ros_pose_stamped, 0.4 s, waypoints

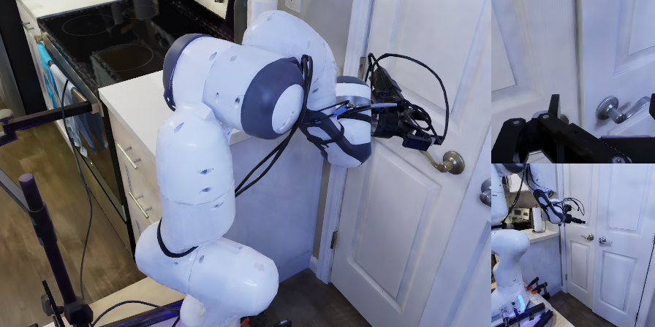R 61 -652 210, -42 -88 -23, -89 44 -5, 88. Camera -499 248 877, 65 -43 -63, -55 -83 0
pose: {position: {x: 0.0613, y: -0.6518, z: 0.2101}, orientation: {x: 0.400, y: -0.674, z: 0.343, w: 0.517}}
gripper: {position: 0.0876}

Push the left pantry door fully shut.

finished: true
